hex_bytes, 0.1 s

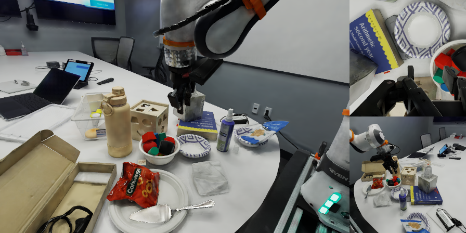R 48 237 573, 14 95 27, -51 31 -80, 46. Camera 446, 3 43 90, 100 -6 0

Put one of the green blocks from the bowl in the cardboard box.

7DC8BB7F78057EC7B37B7
